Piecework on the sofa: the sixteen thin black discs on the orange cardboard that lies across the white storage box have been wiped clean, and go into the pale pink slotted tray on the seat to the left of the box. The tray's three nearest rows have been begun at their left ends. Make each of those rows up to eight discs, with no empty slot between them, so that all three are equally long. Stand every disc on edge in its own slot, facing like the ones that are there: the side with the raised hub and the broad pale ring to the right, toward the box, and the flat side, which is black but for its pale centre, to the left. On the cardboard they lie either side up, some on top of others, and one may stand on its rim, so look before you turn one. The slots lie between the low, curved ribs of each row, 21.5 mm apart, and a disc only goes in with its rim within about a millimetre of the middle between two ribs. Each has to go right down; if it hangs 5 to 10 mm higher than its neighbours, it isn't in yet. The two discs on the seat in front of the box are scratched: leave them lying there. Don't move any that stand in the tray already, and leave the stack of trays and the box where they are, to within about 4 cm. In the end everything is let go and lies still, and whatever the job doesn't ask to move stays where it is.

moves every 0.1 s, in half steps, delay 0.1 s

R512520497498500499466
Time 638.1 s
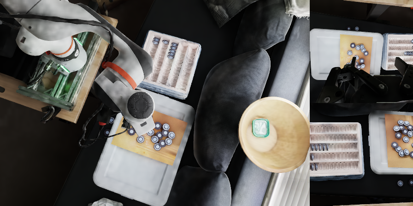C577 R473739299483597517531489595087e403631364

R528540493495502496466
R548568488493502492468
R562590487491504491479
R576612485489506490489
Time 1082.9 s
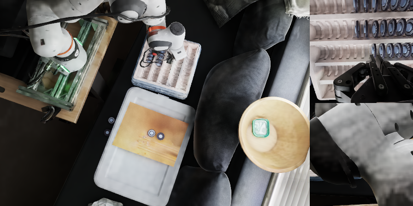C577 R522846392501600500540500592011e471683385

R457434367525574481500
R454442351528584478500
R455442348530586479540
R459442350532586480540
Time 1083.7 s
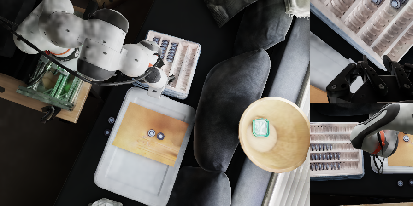C577 R512835349522596517590473534047e455676333

R475444366542578487500
R477450367545578488500
R481452369549576490500
R485454364552576489500
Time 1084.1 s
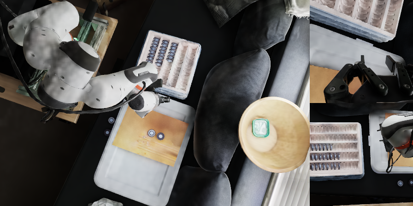C577 R506829327534591524594467489053e431677311

R491460361553574492500
R496466356556574494500
R499480353558572495500
R502490352560570495500
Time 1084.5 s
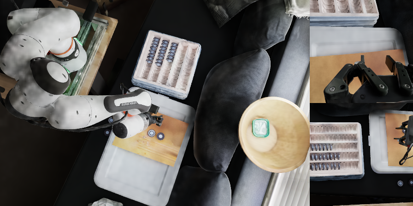C577 R500824303546582534580478444053e408680301

R505506356558566495500
R505522360557562496500
R510534387546550497500
R518540411537540498500
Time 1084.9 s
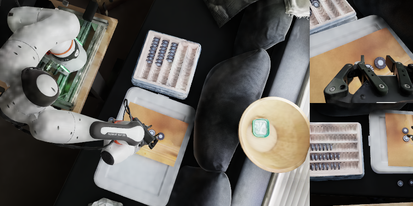C577 R497825285556573539561496421053e400686297

R527534449522526495500
R531526473513516495500
R528514487504508495500
R523504493
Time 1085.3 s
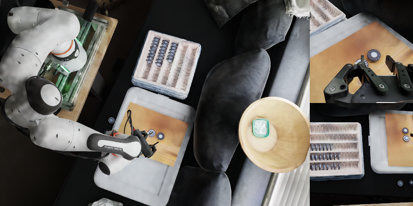C577 R499831279561568541551506414053e399695295

R518496491
R513492486
R510492483
R509492482
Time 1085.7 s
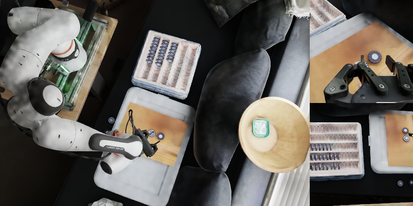C577 R500831279561568541551506414053e400697295

R507492486
R506494492
R504496495
R503496499
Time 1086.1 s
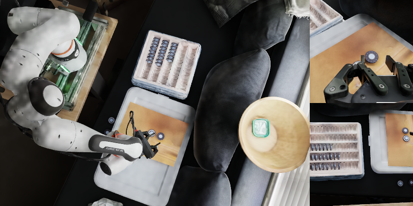C577 R500831278562567540549506413053e400697295

hold
hold
hold
hold
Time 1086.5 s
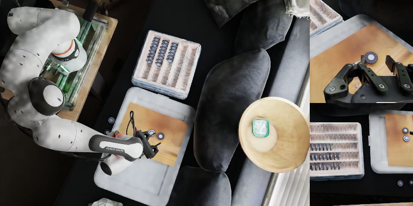C577 R501831277562567540550506413053e401697295

hold
hold
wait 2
R509508509500500500507
R519520516500500500507
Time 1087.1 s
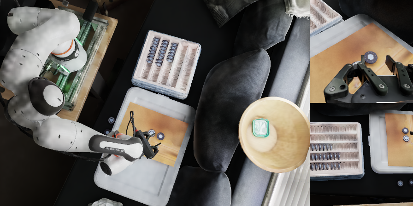C577 R501831277562567540550505413053e401697295

R531534524501500498506
R543548530
R543554527
R541556517
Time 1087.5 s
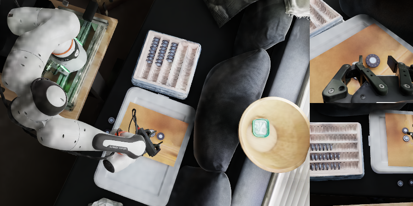C577 R504833281562568540550505414060e403699295

R529552505
R516548494
R508542488
R503538488
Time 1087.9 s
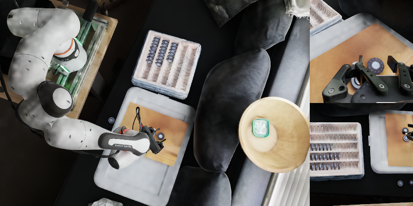C577 R508839283563567540550505414060e405704294

R503530490
R501524494
R501520494
R500518496
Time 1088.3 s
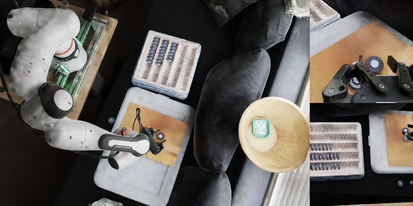C577 R508841282563567540550505413060e405706294

R500518496
R501518498
R501516498500498500460
R502512501500498500460
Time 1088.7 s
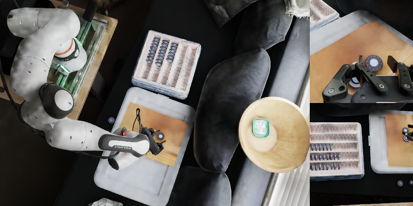C577 R508842282563567539549505413059e406707294

R502506501500498500460
R500502500500498500460
R498500504502498501460
R498500504502498501460
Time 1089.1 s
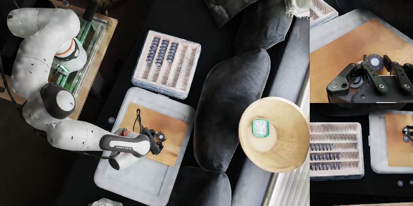C577 R508843281563567539550504413042e406708294

R498500504502500501460
R498500504
R498500504
R498500504
R498500504
R496484505496498503490
R496468505491498505490
R491448509482496509490
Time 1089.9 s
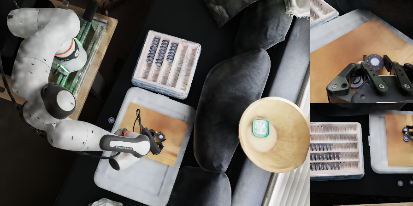C577 R508843282563567540550504414042e407707294

R488430512471494515490
R480426524456488523490
R472430535442482532490
R462448553429476542490
